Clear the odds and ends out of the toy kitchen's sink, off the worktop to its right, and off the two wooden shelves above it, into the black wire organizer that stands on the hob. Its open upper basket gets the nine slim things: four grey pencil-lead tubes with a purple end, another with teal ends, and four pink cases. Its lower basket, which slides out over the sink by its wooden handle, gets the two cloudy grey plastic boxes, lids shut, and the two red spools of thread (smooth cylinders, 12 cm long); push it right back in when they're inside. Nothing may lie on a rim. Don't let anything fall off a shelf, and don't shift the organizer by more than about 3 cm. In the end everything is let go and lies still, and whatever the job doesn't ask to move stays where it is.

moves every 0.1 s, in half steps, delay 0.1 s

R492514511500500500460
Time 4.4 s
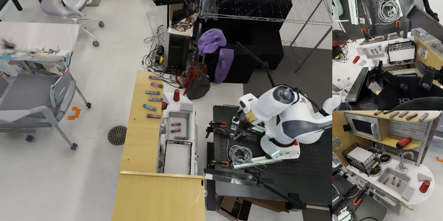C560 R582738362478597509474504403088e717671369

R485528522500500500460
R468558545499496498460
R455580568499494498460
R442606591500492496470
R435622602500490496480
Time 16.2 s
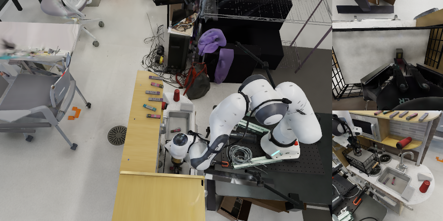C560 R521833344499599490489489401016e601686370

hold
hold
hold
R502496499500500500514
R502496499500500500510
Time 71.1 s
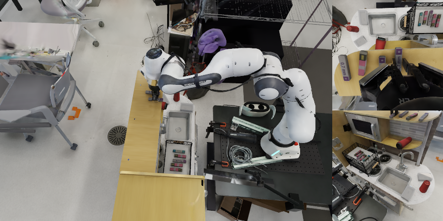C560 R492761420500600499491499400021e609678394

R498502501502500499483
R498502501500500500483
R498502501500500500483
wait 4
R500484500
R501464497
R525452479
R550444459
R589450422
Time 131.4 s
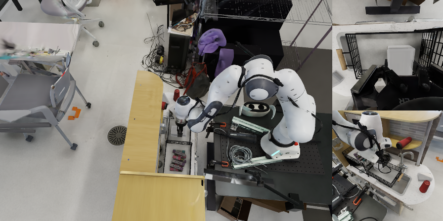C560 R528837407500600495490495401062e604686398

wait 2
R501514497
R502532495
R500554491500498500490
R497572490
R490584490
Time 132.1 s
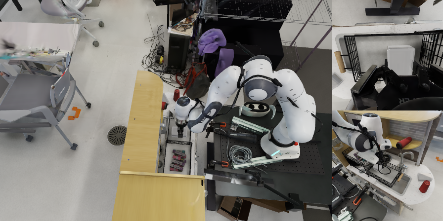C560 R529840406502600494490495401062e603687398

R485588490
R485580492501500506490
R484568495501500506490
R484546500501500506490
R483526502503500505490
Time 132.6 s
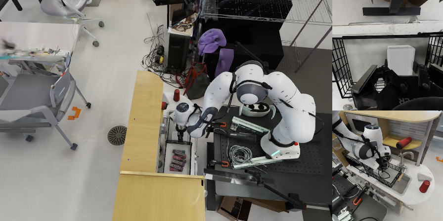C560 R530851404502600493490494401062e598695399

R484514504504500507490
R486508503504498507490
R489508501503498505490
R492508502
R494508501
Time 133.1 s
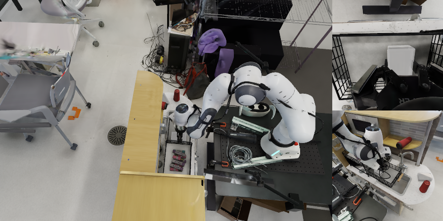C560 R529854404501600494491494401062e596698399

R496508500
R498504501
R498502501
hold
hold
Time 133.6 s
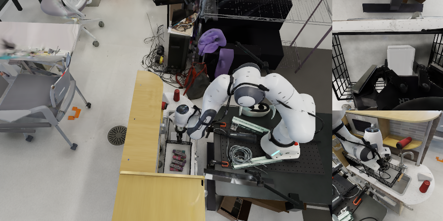C560 R528855404500600495491495401062e596699399

hold
hold
hold
R502498499500500500514
R502498499500500500507
R503484501500500500507
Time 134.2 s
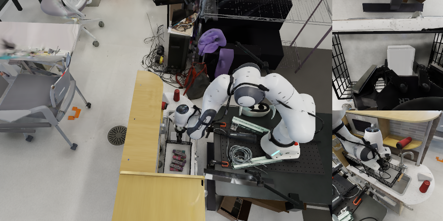C560 R528855404500600495491495401065e596698398

R503470501
R503442505
R504418507
R514394526501498497500
R526380543501496493500
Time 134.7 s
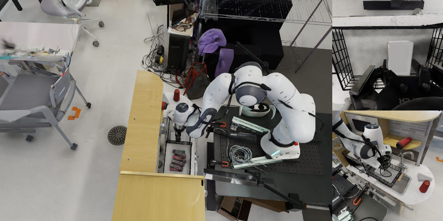C560 R525850405498600496491496400069e597695398

R538394557506480485500
R544414565514462479500
R549438564519452476500
R548456563521446472500
R545466562521444472500
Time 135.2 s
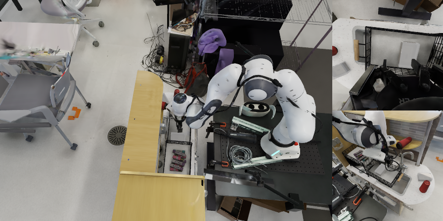C560 R528834417505600505506504400069e604686398

R539470563523444471500
R534470566523442471500
R533470569523442471500
R529472571523442471500
R528474572523444471500
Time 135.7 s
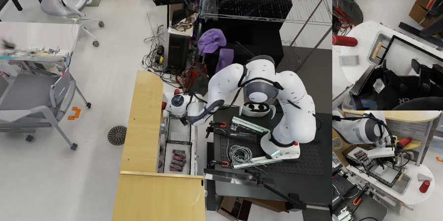C560 R533831430515596525541516410069e604684395

R524476573525444470500
R521478573525444470500
R518482575525444470500
R515488574523444471500
R513494575525446470500
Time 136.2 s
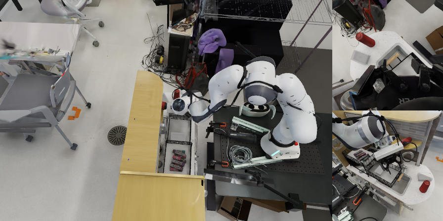C560 R536827444516587547572522434069e603685393

R513500575524446469500
R508506573522446470500
R501510572523444471500
R494518572521444472500
R488526570521444472500
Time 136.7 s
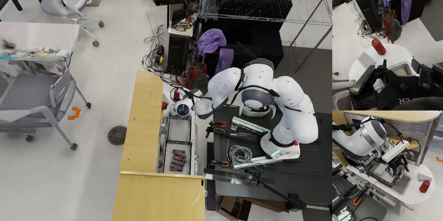C560 R538826459511574566592517465069e601687391

R483538564521444472500
R476546561521444472500
R465566558519450476500
R455582559516458480500
R453590555511472487500
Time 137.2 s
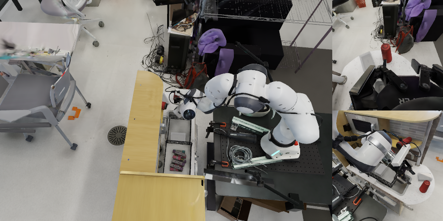C560 R535831472497563578600504500069e595696390

R453592555505484493500
R462580548501492497500
R471566543
R483544532496498500500
R491530521493500499500
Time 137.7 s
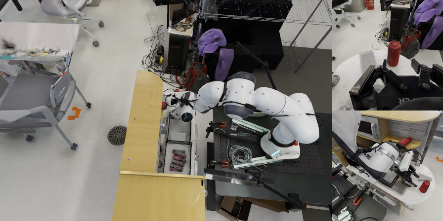C560 R529842479493558581600499509069e589710392

R495520512493500499500
R498514505493500499500
R501514502492500498500
R504516500492500498500
R505514502494500497500
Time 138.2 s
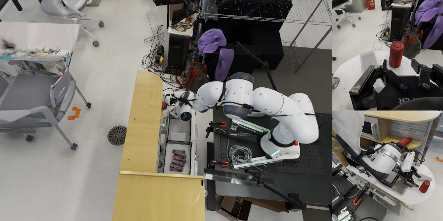C560 R527844481492558581600501510069e589713393

R505512502
R502510499
R500506496
R497502495
R498500496
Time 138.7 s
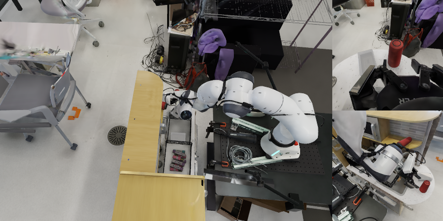C560 R528846482492561579600499510069e589713395

hold
hold
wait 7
R500502513500500500506
R497508524500500500506
R492520543
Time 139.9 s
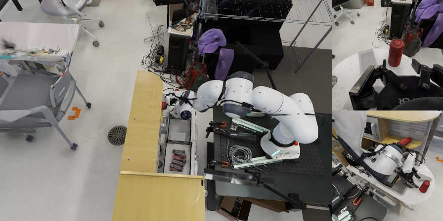C560 R528846482493561579600499510073e589714396

R488532557
R486540558
R484546554
R483544539
R479538528
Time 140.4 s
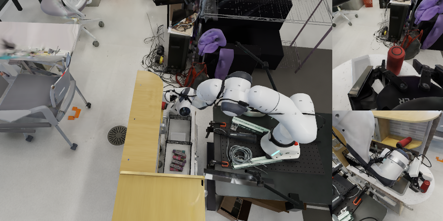C560 R529850492494560580600498508075e589720401

R480526513
R481516503
R482510496
R485508494
R487506493
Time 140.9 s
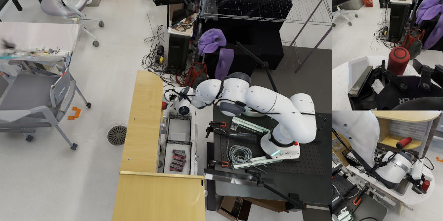C560 R527853495494559580600499509075e590725403

R490508494
R493506495
R496506497
hold
hold
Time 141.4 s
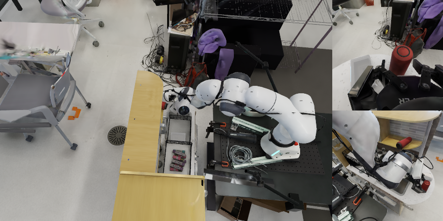C560 R526854495493561579600499510075e589725404

hold
hold
hold
R500498500502500499460
R500498500502500499460
R500498500502500499460
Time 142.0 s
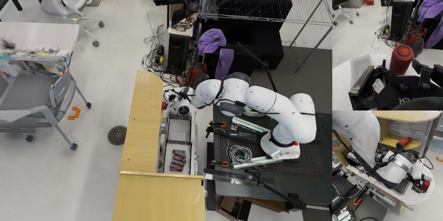C560 R526854495492561579599500510067e590725404

R500498500501500502460
R500498500501500502460
R500498500501500502460
R500498500501500502460
R500498500501500502460
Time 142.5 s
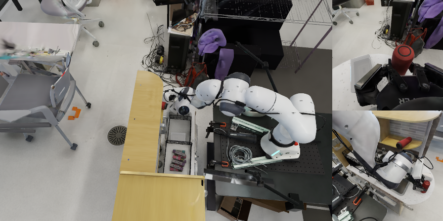C560 R526854495492561579599499510045e590725404

hold
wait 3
R502478499
R503458501
R515436494494510506490
R530414488486520512490
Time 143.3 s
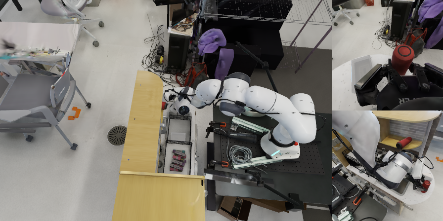C560 R526853495492561579600501510045e590724404

R548406479474532519490
R560406472465540524490
R568414458460544526490
R570424444458546527490
R565434428458546527490
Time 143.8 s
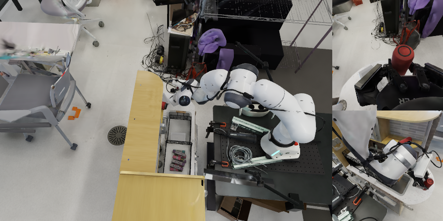C560 R530839494497570572598516489045e594709406

R561440415458544527490
R555448404458544527490
R550452400458544527490
R545456398459544529490
R542458397459544529490
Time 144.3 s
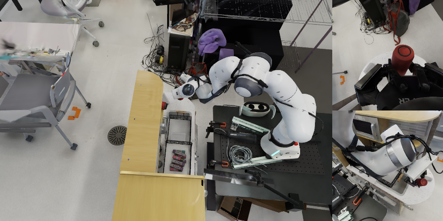C560 R537832482500584554586527457045e603693409

R535464397459546529490
R529466395459546529490
R520470395462546530490
R516474396462544530490
R510478397462544530490
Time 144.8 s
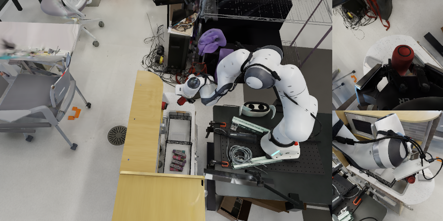C560 R538828466494594533563529428045e611684411

R506482399462544530490
R503486401463546529490
R499488402463546529490
R496490404462546527490
R494492405462544527490
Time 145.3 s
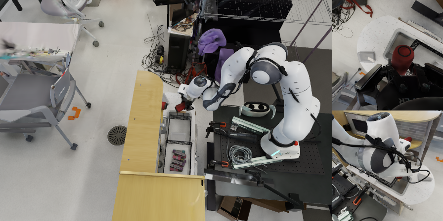C560 R535827449481597514534520408045e616681414

R490494410463544529490
R489500413463544529490
R484510416463544529490
R479518416463544529490
R478530421471536523490
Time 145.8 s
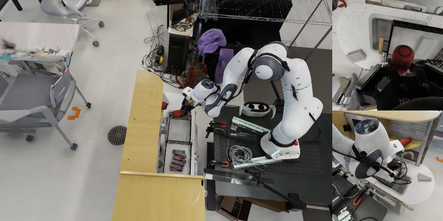C560 R531827434464593500504501400045e619682418

R477538424478526514490
R482540442486514508490
R486540458493508504490
R490526478
R493516492
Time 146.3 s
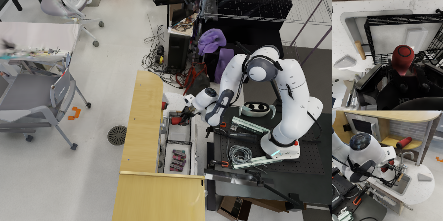C560 R527833422455589494491489401045e614689421

R496508500
R499504503
hold
hold
hold
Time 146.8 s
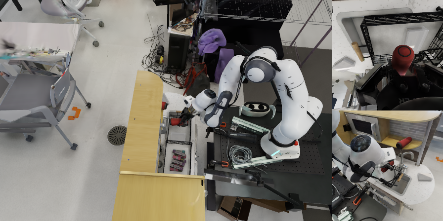C560 R527835422455589494490488401045e613690421

hold
hold
hold
R502498504
hold
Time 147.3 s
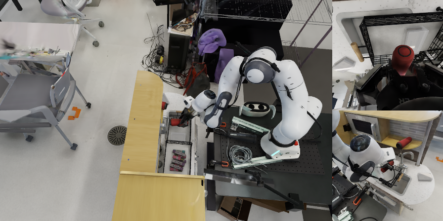C560 R527835422455589495490489401045e612691420

hold
hold
hold
R503516501
R503534501499500498490
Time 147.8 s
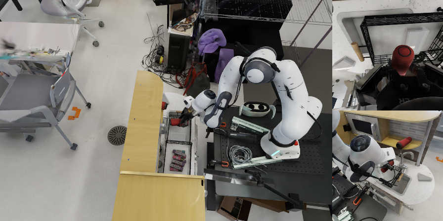C560 R527835422455589495491489401045e612691420

R504556500
R501576497
R498588496499500498490
R495594496
R492578489
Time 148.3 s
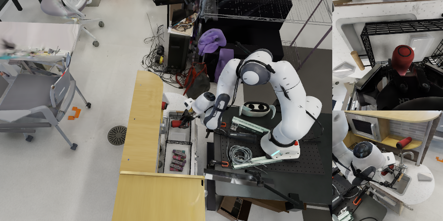C560 R529843422457590495490489401045e609696421

R489560483
R487538468
R486522458
R486514446
R487510439
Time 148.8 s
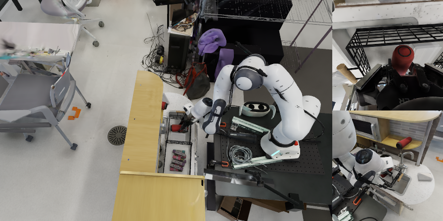C560 R528851418457590494491489401045e604703419

R491510434
R497510431
R502510437
R503510443
R507510462
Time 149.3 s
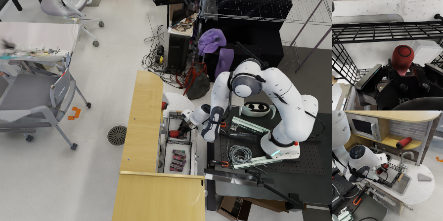C560 R525852407457590495493490401045e599703412

R507508480
R509508491
R511508494496504497490
R510508492496504497490
R510508492496504497490
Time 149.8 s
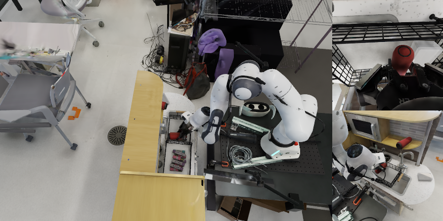C560 R525852405457590495492491401045e598703409

R507506492
R505506493
R502504495
R502502495
R500502496
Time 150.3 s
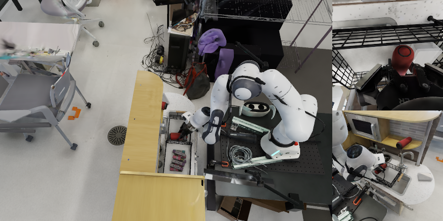C560 R526853404457590495490490401045e598703409

R500502496
R500502496
hold
hold
hold
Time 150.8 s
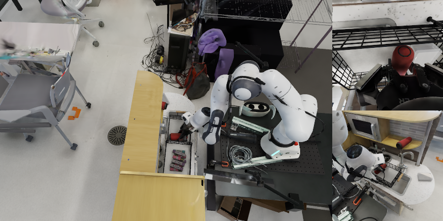C560 R526853404457590494491489401045e597704409

hold
R500498500500500500514
R500498500500500500507
R505484502500500500507
R512472500
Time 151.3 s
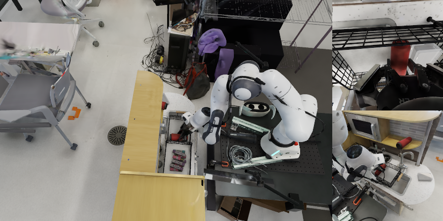C560 R526853404457590494491489401052e598703409

R520448507
R528424514
R510406547496512497500
R493398579494522494500
R481398615490536490500
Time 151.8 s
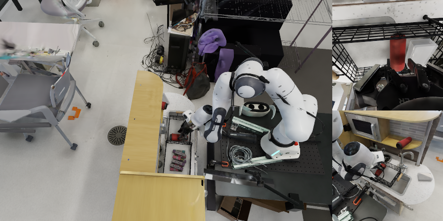C560 R526846406457590495488489401052e601698409

R476400640485546485500
R486416658482554485500
R496430668482558485500
R502452670480560484500
R501470668480560484500
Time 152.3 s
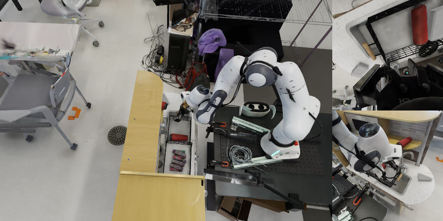C560 R523831434463593501458485410052e611687414

R484492666478560485500
R466510667481560485500
R443536659479560486500
R425560655480560488500
R414584636480556488500
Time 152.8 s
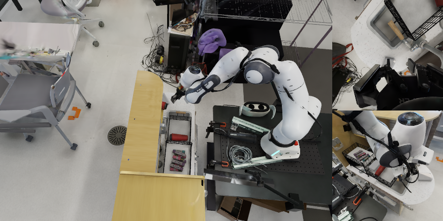C560 R521828465474597503426482435052e612692419

R408600619483552489500
R412602594487538493500
R418600575491526496500
R436586551493514499500
R454570537494508501500
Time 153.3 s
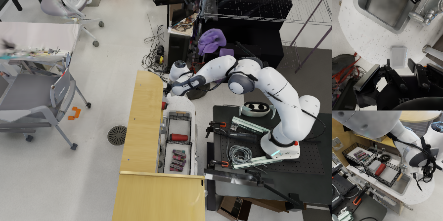C560 R509842483482598503411485457052e602715423

R470546523495506503500
R480526518495504503500
R489510513495504503500
R493504508494502501500
R498502505494502501500
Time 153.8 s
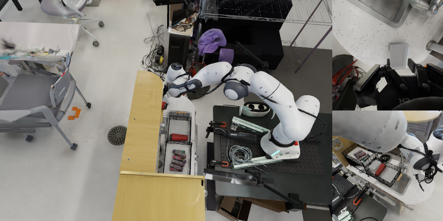C560 R505849486481598503410484459052e600727424

R500504504494502501500
R500506504
R502506504
R502506504
hold
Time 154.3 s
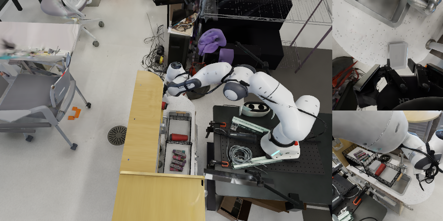C560 R505849486481598501409483461052e600728424

hold
hold
hold
hold
hold
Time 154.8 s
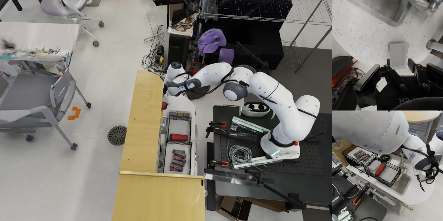C560 R505850487481598501410483460052e600729425

R501498497
R500498496
R500498496
R498504492500500500536
R496512489500498500536
R492522486500498500533
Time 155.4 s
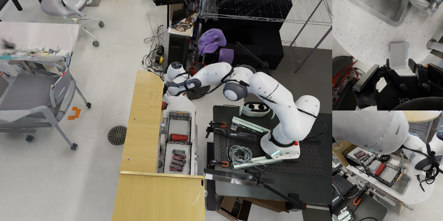C560 R505850487481598501410483460059e600730425

R490532482500498500524
R486554487500498500515
R480572493502498499506
R478572498
R476566502
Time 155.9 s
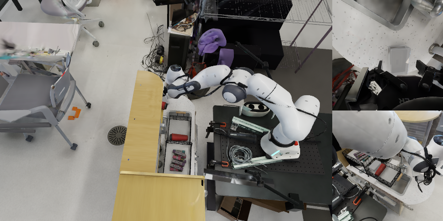C560 R504856484482598499410483460088e600734424

R480544504
R481524506
R485510506
R487502505
R490500503
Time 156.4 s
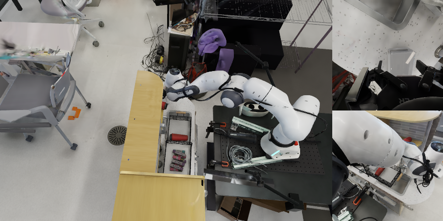C560 R503863484481598499410482459088e600744423

R492502502
R496504500
R498506501
R502504504
R503502505
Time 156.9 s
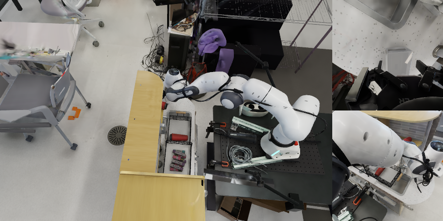C560 R501863484480598499411482458088e600746423

R504500507
R502498504
hold
hold
hold
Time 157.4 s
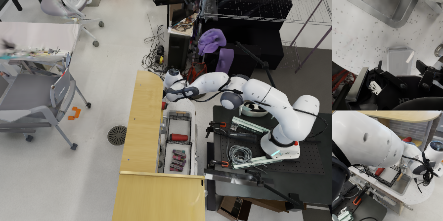C560 R501864485481598501410483459088e600747423

hold
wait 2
R502500499500500500460
R502500499500500500460
R502500499500500500460
R502500499500500500460
